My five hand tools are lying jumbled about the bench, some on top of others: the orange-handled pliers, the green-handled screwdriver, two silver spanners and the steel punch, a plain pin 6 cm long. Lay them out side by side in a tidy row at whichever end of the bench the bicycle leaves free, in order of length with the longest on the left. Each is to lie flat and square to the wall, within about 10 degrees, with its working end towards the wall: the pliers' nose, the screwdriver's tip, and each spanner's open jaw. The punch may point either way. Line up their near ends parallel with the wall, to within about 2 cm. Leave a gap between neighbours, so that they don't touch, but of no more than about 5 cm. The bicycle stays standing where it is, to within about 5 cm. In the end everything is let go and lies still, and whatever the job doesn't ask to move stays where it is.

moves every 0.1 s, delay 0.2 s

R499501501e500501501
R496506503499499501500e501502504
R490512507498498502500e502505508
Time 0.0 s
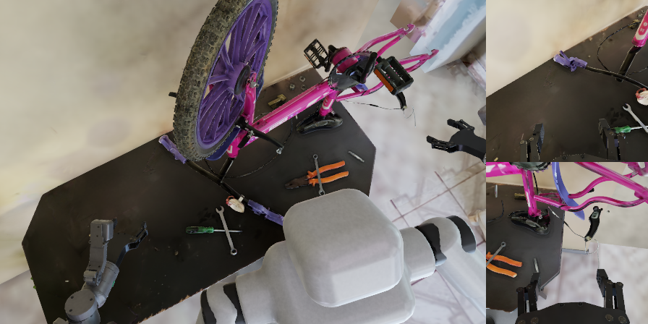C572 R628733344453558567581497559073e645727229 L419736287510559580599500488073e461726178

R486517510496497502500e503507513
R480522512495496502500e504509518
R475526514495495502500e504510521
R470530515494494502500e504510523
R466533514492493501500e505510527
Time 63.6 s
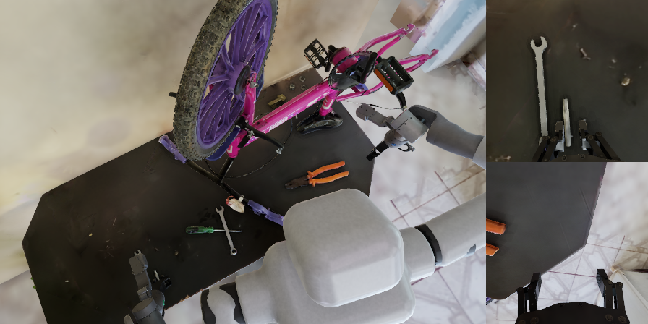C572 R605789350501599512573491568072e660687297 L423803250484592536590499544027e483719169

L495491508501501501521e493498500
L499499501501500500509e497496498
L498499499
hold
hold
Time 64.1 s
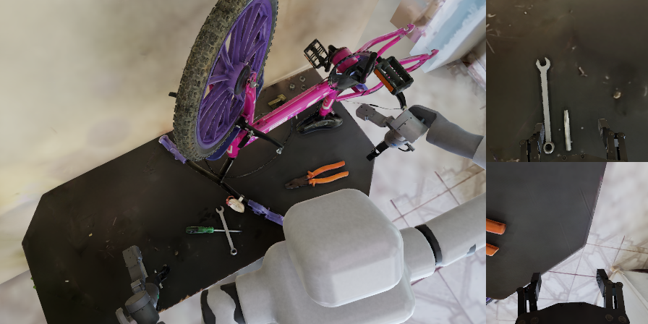C572 R605789350501599512573491568072e660687297 L420796255483591537590499543072e479720170

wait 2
L503500506501501499500e497502501
L511501525504505498500e491508505
L524501550508510495500e481515510
L538497572513515493500e472521516
L551491584515519492500e465524522
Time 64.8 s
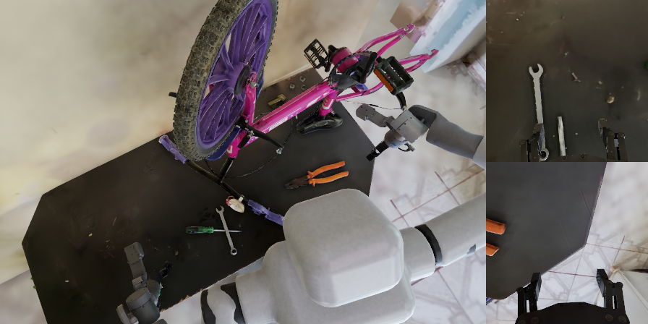C572 R605789350501599512573491568072e660687297 L423796261487590541592496540072e476722172

L563484589516523491500e459526528
L571477587516526492500e454524535
L577472577515528492500e451519540
L579470562512529494500e450513544
L575471546509528496500e451505546
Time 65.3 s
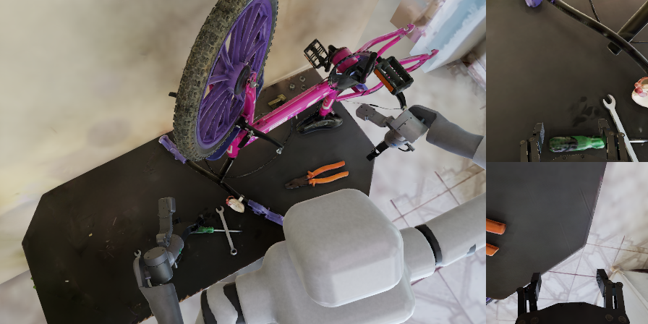C572 R605789350501599512573491568072e660687297 L453789301519577561597475500072e458732184

L568474530507527499500e454497545
L557481516505525501500e458490541
L546488505503522502500e463484537
L533494497500518503500e468480532
L521498493499515504500e474479526
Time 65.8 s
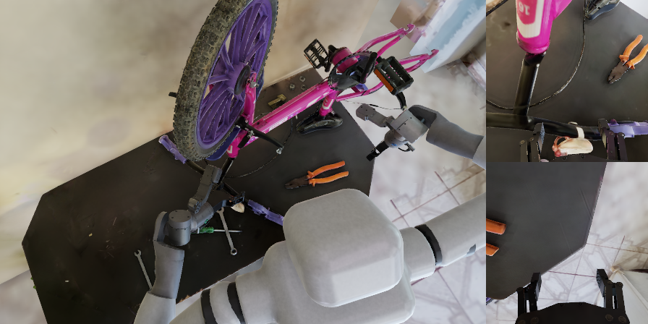C572 R605789350501599512573491568072e660687297 L487777318551567554584473454072e436733205

L512500493499511505500e480481520
L507502493498508503500e486485514
L503501496499505502500e492490508
Le496495503
hold
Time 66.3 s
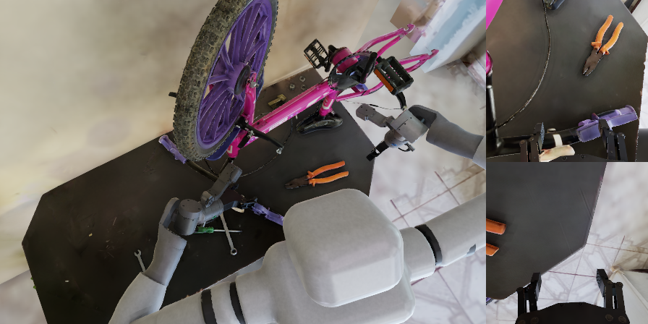C572 R605789350501599512573491568072e660687297 L496777314557571541574476437072e425725216

hold
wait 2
L501501501e501501500
L504503504500499498500e503507503
L510505509499498496500e506514508
L517507514499499495500e508521515
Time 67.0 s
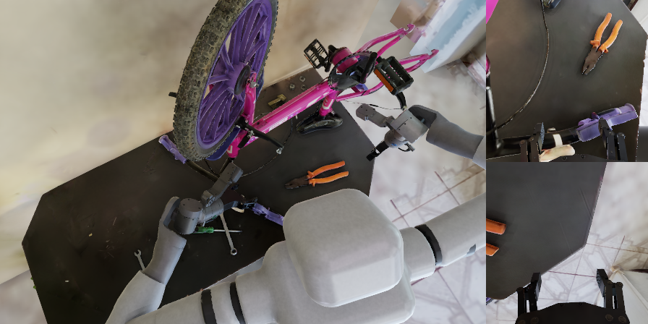C572 R605789350501599512573491568072e660687297 L497777315557571540574476437072e425725218

L525507518498501494500e511526523
L534508520498502493500e513529530
L545507522498504493500e516528538
L554506520498508494500e518526547
L562504519499511496500e520522555
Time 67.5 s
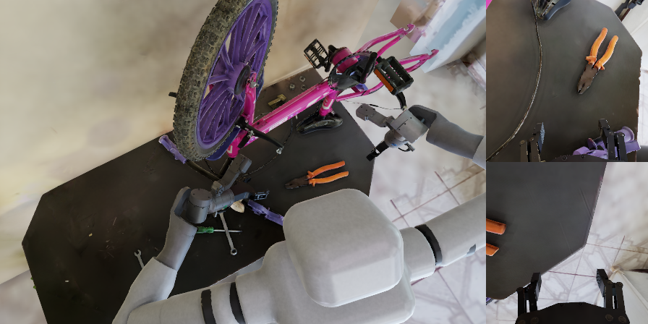C572 R605789350501599512573491568072e660687297 L508781322564567537571467437072e430735228

L566503516499514499500e522515562
L568503511500516503500e524507567
L565504507502518507500e526498569
L559507502503519510500e527490568
L548511502505519514500e528481565
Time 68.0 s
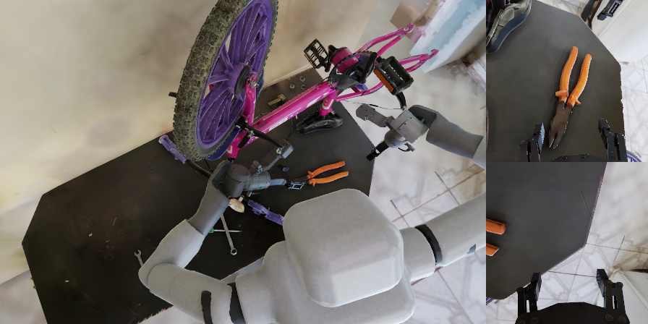C572 R605789350501599512573491568072e660687297 L540784329572567521555464424072e441743256

L536514502506518517500e528475560
L524515505507516518500e528471553
L513515508508514518500e526469545
L504513510508512518500e523470536
L499511511508509516500e520474528
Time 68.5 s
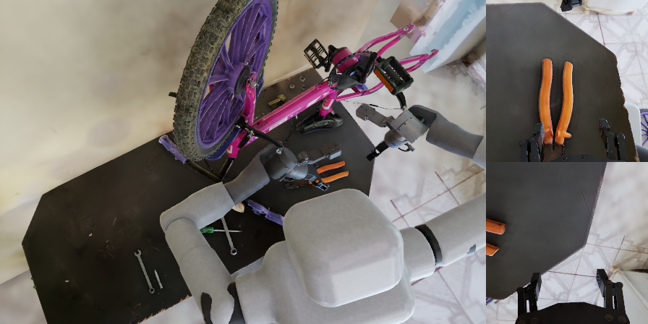C572 R605789350501599512573491568072e660687297 L559790330556582507536484408072e454734285

L498507510506506512500e515480519
L497505506504504507500e509487511
L499501503502502503500e503494504
hold
hold
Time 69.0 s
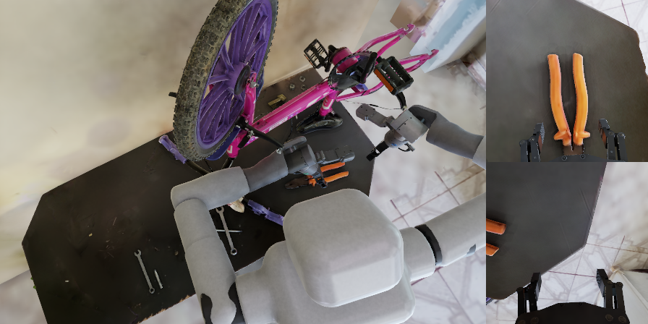C572 R605789350501599512573491568072e660687297 L559795334540591510526500404072e462723296

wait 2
L500505500
L499511500
L499514499
L500513498e500495503
L501511498e500493504
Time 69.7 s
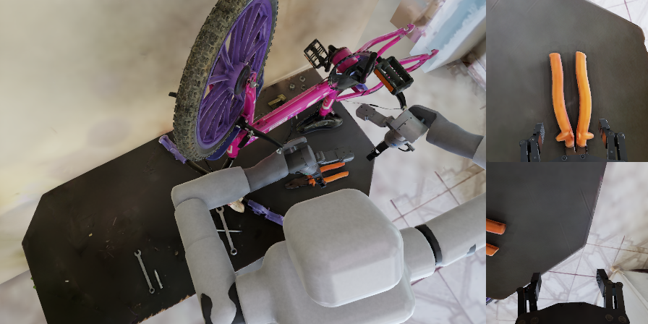C572 R605789350501599512573491568072e660687297 L559797335539591511526501403072e462723297

L499511501
L499511500
L500511499
L501510498
L501508498e501495503
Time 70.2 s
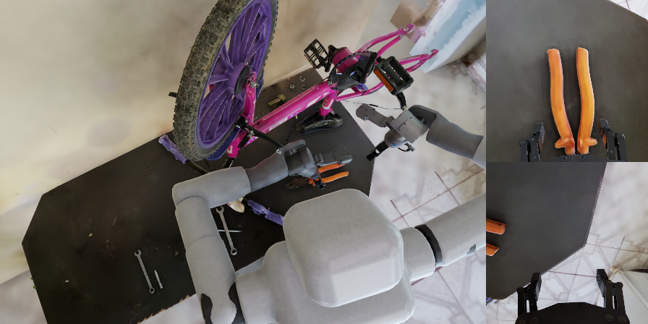C572 R605789350501599512573491568072e660687297 L559802335539591511526501403072e463722298

L501504498499500499460e500493503
L499501501500500500460
L499500500500500500460
L499501500501500500460
L499501500501500500460
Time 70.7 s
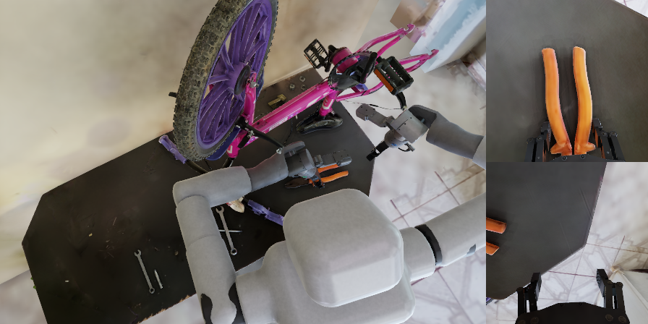C572 R605789350501599512573491568072e660687297 L559804334540591510526499403055e464721298

L499501500500500500460
L499495500
L499489500
L495474497504499496490
L492461495507499491490
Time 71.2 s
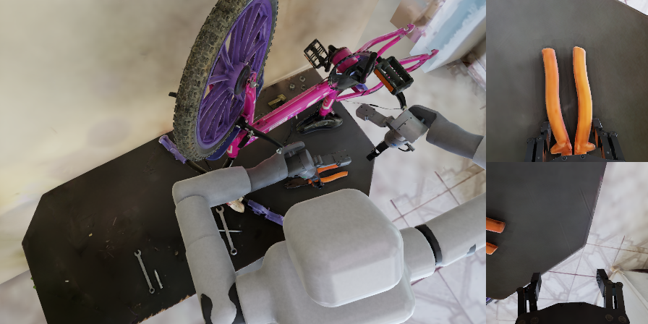C572 R605789350501599512573491568072e660687297 L558804334539592510526500403055e462721297

L488460490509499487490e454490479
L488463489512498485490e453491473
L486468489512498485490
L487471488512499485490
L488474488512499485490
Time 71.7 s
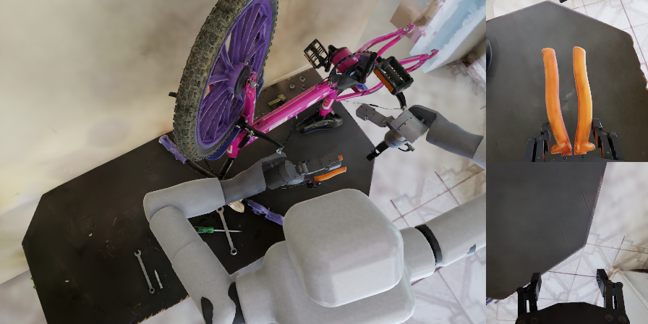C572 R605789350501599512573491568072e660687297 L553787331554580525530509405055e444718289

L488475487511498485490
L488477487511498486490
L488478488511498486490
L489479488511498485490
L489480489511498485490
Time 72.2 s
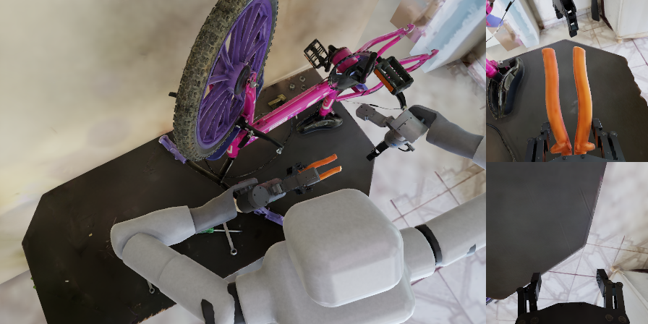C572 R605789350501599512573491568072e660687297 L546775327571556542537522409055e428717270

L489481489510498485490
L488481490510498485490
L488481490511498485490
L488483491511498486490
L493491494506499492490
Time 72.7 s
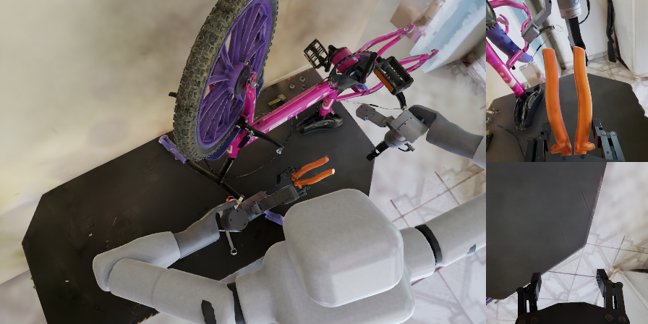C572 R605789350501599512573491568072e660687297 L540764323581525553546529416055e420716254

L498498497501499497490
L501497499
L502496499
L502496500
L502496500
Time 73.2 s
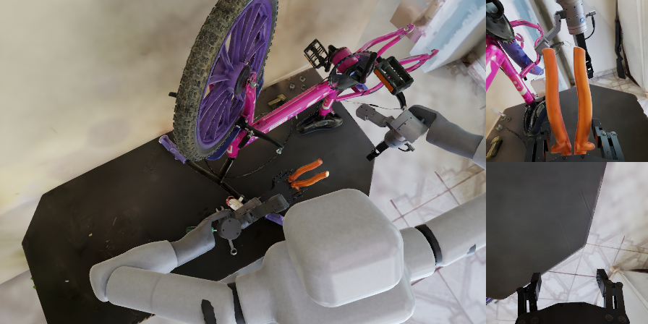C572 R605789350501599512573491568072e660687297 L537762321582514556550530419055e419716249

L501496500
L501497500
hold
hold
hold
L496498502501500500490e499499497
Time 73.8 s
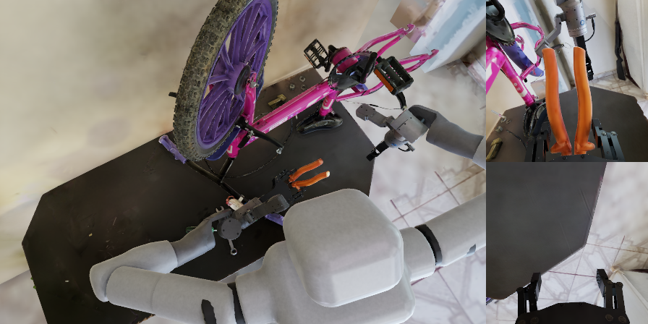C572 R605789350501599512573491568072e660687297 L537761321582513556550530419055e419716249

L484495505505498500490e497496487
L465493508511496502490e493492473
L448494506514496505490e492485461
L436496498516497509490e492476453
L430501486517500515490e493466450
L429508470515506520490e497456452
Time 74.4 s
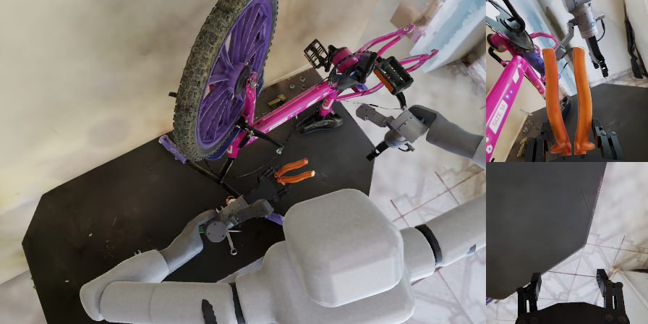C572 R605789350501599512573491568072e660687297 L523756322580505559551546427055e417711238

L431514455511512525490e500448458
L433520444506516528490e505442466
L435521436501520529490e508440477
L438521431495523529490e510439489
L443517433491523527490e512445499
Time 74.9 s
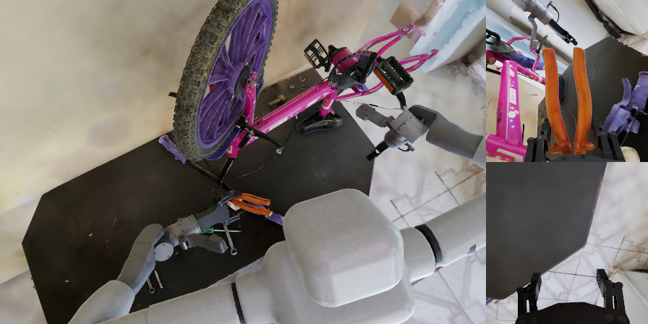C572 R605789350501599512573491568072e660687297 L490761300586526543511575434055e416688218

L449510442490521522490e512454504
L459504456491516517490e510466506
L473502474494509511490e507479505
L488501490498503504490e503491502
L496500498
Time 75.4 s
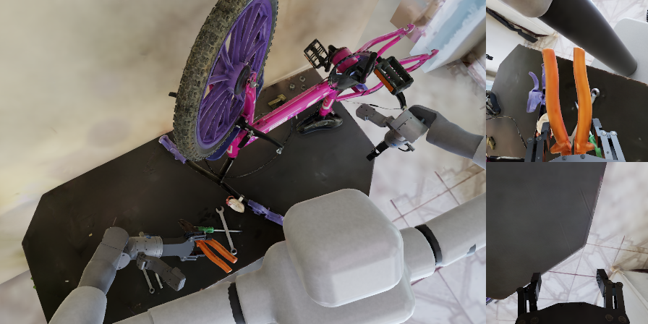C572 R605789350501599512573491568072e660687297 L466767272579561506459560431055e421666216

hold
L498501500
L498501500
L498501500
hold
L496502500499500501490e500499502
L488507500499500504490e499499505
L476513499500501507490e498499508
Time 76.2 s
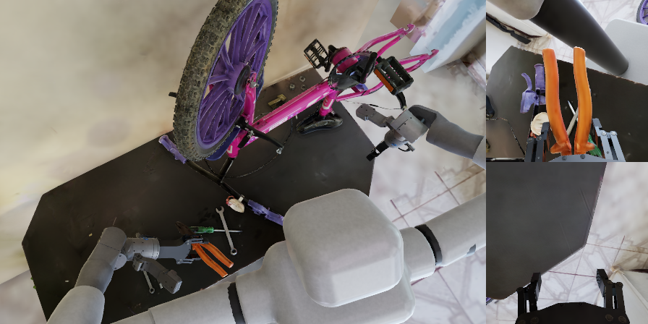C572 R605789350501599512573491568072e660687297 L464767270578563504456558431055e422664217

L465520498500502509490e496501512
L455524498499503511490e495503516
L448527497498504513490e494505519
L442529495498505514490e493507521
L437529493498507514490e493510522
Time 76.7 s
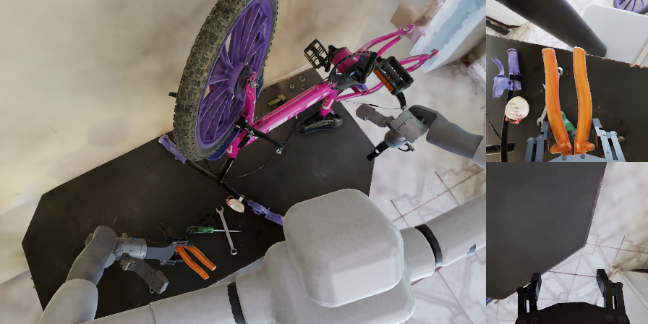C572 R605789350501599512573491568072e660687297 L448776269567574501445550433055e420664223

L434528491497508514490e492513522
L433527489497508514490e493515521
L434525486496508513490e493517520
L436522483495508512490e494518519
L439519481495508511490e495520517
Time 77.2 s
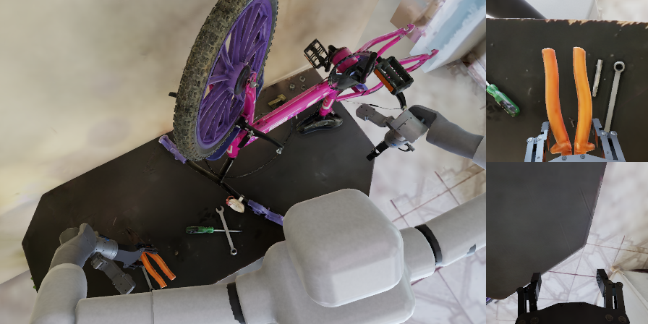C572 R605789350501599512573491568072e660687297 L415789265546588489426531441055e417669233

L443516477494508510490e495520514
L448513474493507508490e496520511
L454509474493506507490e497520509
L460507474493505507490e498518506
L466504475494505505490e498515504
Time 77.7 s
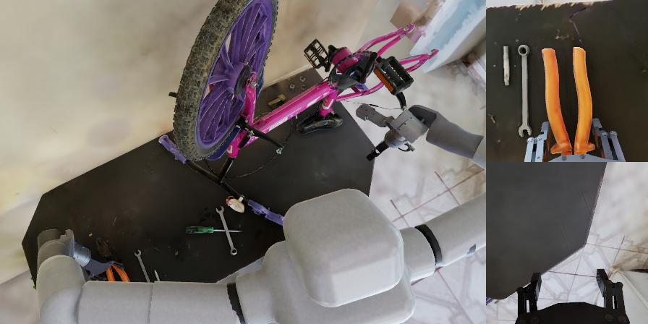C572 R605789350501599512573491568072e660687297 L386797254527593474414512451055e415678241

L473502478495504504490e499513503
L480501483496502503490e499510501
L489501489497501502490e499507500
L494501495e500503500
L497500498
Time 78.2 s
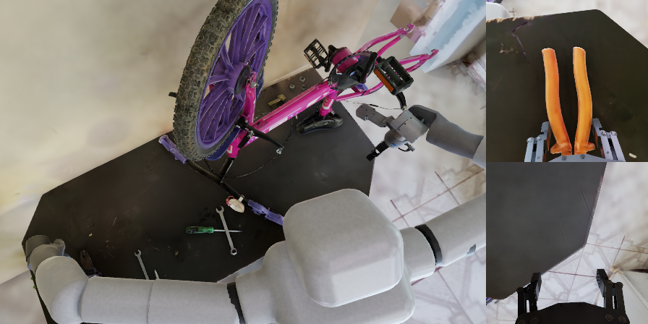C572 R605789350501599512573491568072e660687297 L373798244519591464410501456055e414684242

L498500499
hold
L498500499
L498500499
hold
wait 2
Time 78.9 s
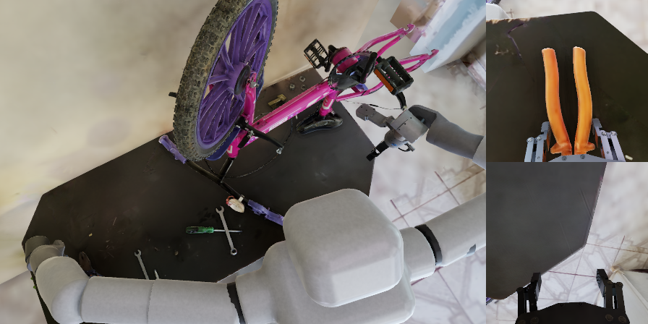C572 R605789350501599512573491568072e660687297 L372798243518591463410500456055e414685243

hold
L499505501
L498511502
L499513501
L500512499
L500509498
L500506499
L501504499500500500515
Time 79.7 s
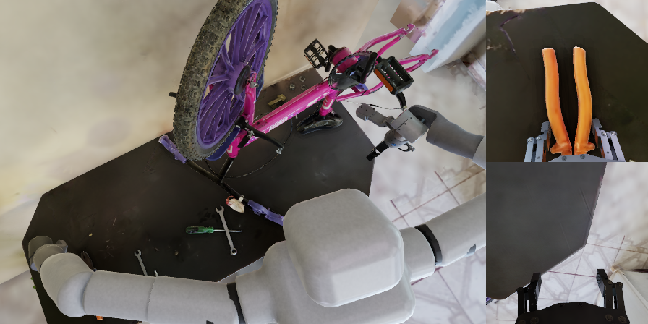C572 R605789350501599512573491568072e660687297 L371803244518591463410500456055e414689246

L501503499500500500515
L501502499500500499513
hold
hold
hold
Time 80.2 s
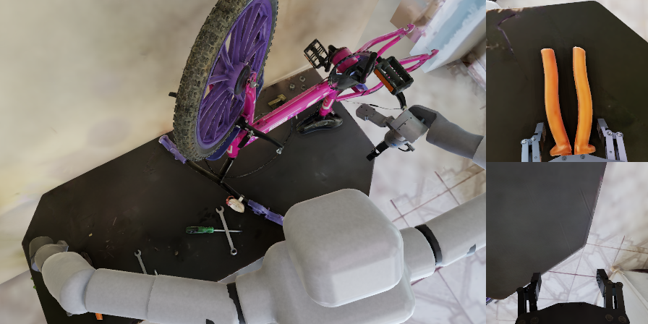C572 R605789350501599512573491568072e660687297 L371804243518591463410500456069e414690247

hold
L501494501
L501488501
L500480499
L500475499
L512474503
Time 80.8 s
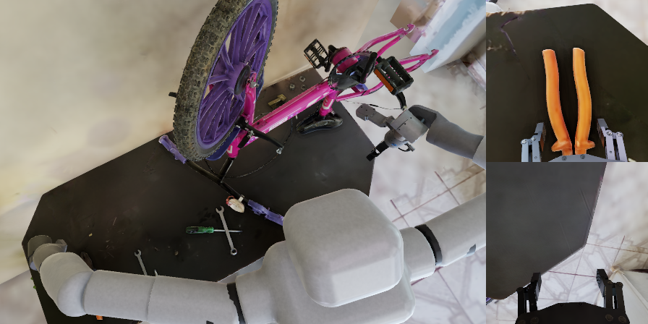C572 R605789350501599512573491568072e660687297 L371801244518591463410500457069e414687245

L524474506
L531475510
L531474510e508464486
L530474509502500500488e511460497
L525471503500501501488
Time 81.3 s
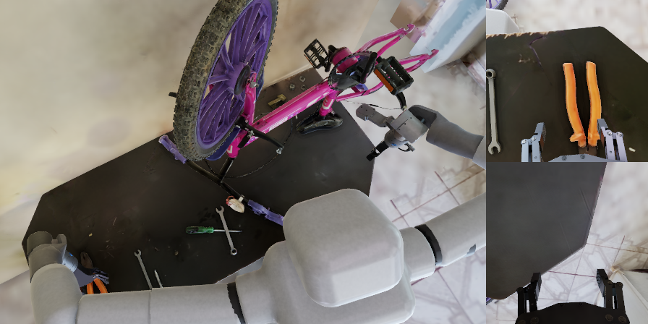C572 R605789350501599512573491568072e660687297 L378789244517591462410499456069e415677234

L516483500500501500492
L505494499
hold
hold
hold
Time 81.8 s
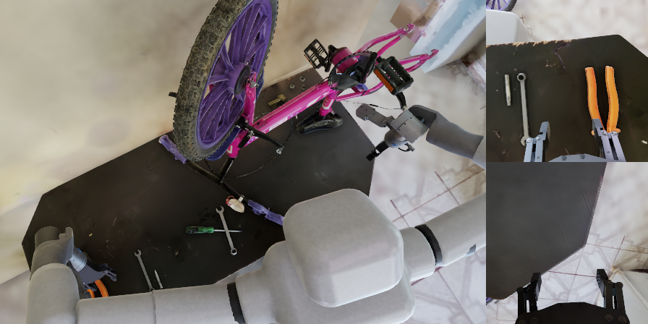C572 R605789350501599512573491568072e660687297 L388780247518592464410500457057e419664232

L501501499e500501499
L503503500501498500500e500501495
L509506501503495500500e500501490
L514509501505494499500e501502484
L519511503507493499500e501504480
L524514507508491498500e501506477
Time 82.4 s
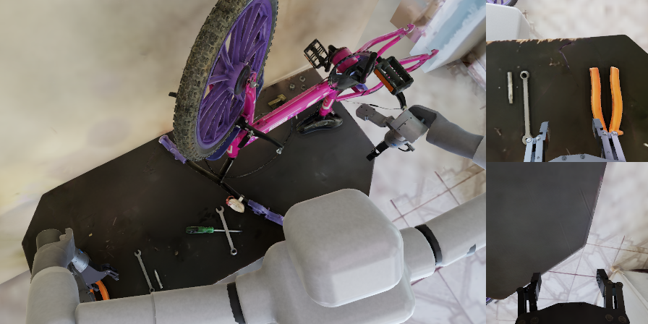C572 R605789350501599512573491568072e660687297 L391782247519593467412501453057e419664229

L530515510508490497500e501509476
L536516514507490496500e501512477
L542516517507490495500e501515478
L547515520506491493500e500518479
L551511521505492492500e500520482
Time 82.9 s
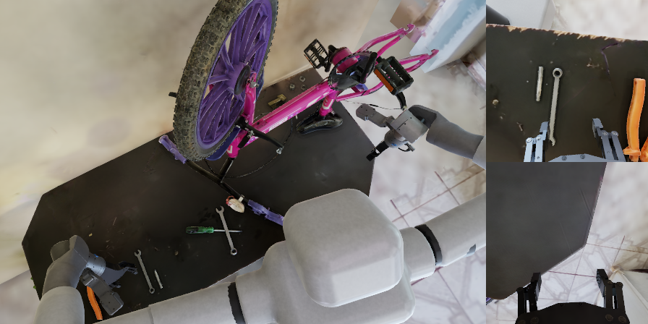C572 R605789350501599512573491568072e660687297 L405789251527595483422511439057e420668219

L554508523504493491500e500520486
L555504522502495490500e499520490
L553500520501497490500e498520493
L549497517500498491500e499517495
L543495514499500492500e498515498
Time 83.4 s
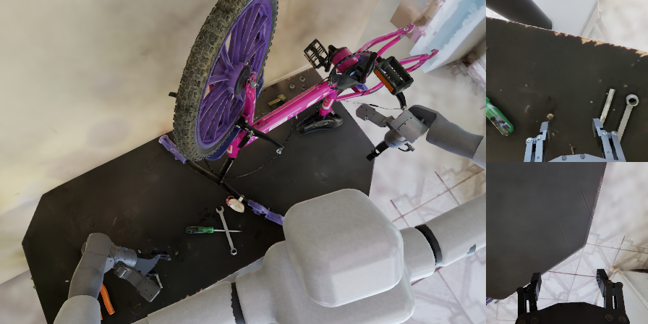C572 R605789350501599512573491568072e660687297 L431793261543590492434526429057e420677211

L536494510499501494500e498512499
L526495507500501495500e499509500
L516496504500501497500e499505500
L506498502e499503501
L502500501
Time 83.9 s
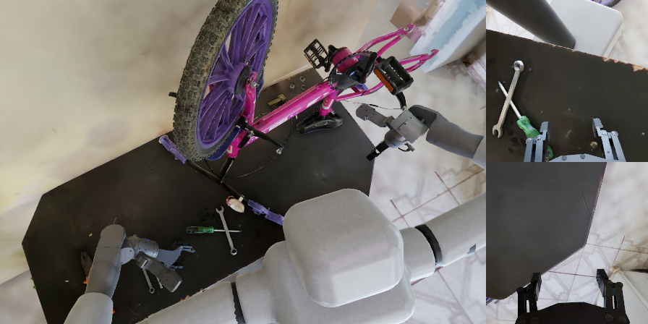C572 R605789350501599512573491568072e660687297 L449791265553584491438532428057e419683210

hold
hold
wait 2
L506503505500501500500e498505504
L522510515500505501500e494515513
L544516525501510502500e489527527
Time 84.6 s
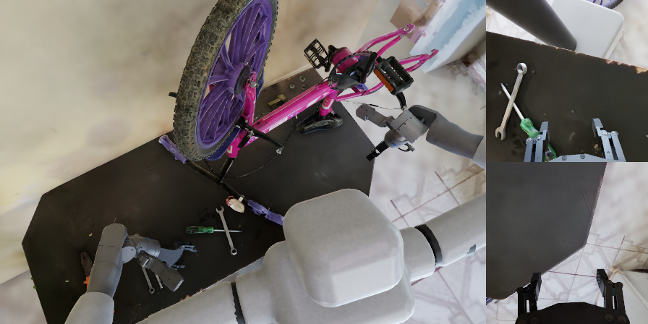C572 R605789350501599512573491568072e660687297 L450791266553584491438532429057e419685211

L561516531501515504500e488532542
L564511528500519508500e489529556
L558503520500521512500e493519566
L540497510500522516500e498504569
L521492502500520518500e503494563
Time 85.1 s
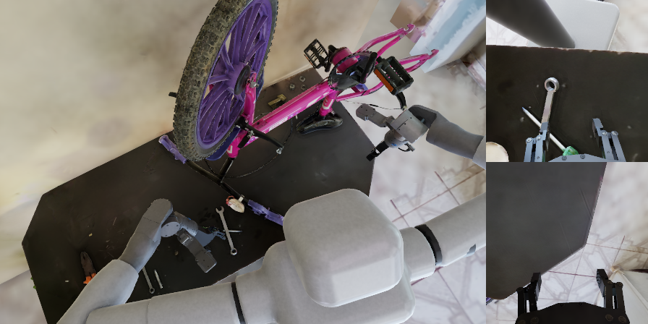C572 R605789350501599512573491568072e660687297 L473798277540589480421523444057e415696229

L506491498500516517500e506489550
L500493498500510512500e505491531
L499497499500504505500e503496513
hold
hold
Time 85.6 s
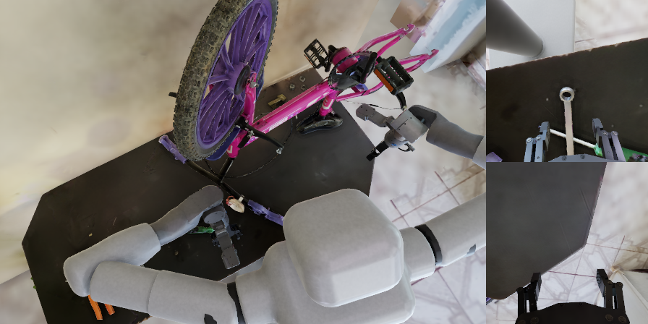C572 R605789350501599512573491568072e660687297 L480795278510596473406500467057e416695253

hold
hold
L503503501499500500477
L505505504499501499477
L503508503499501500486
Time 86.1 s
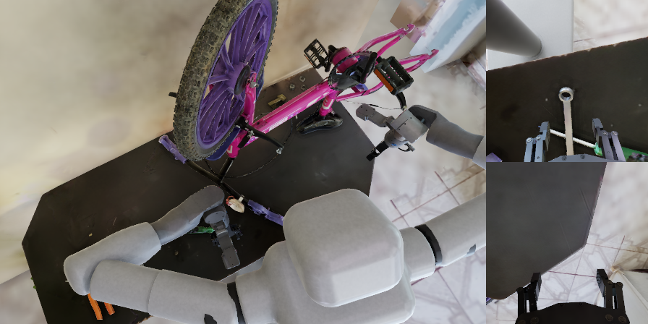C572 R605789350501599512573491568072e660687297 L480795278509596473406500467057e416694254

L501510501e503497512
L500511500e503496511
L498510500
L499510500
L500511499
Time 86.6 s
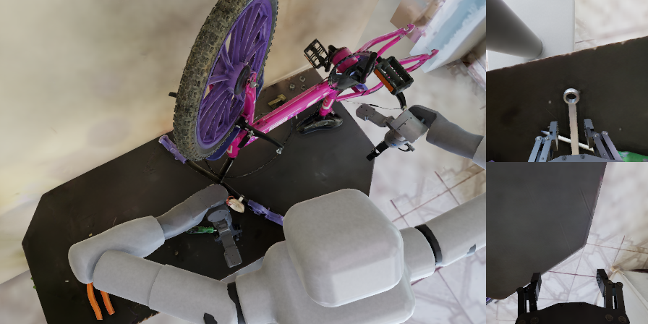C572 R605789350501599512573491568072e660687297 L482800279510595472405500468035e418694259

L499509499
L499507499
L500505499500500500475
L500505499500500500475
L500503499500500500475
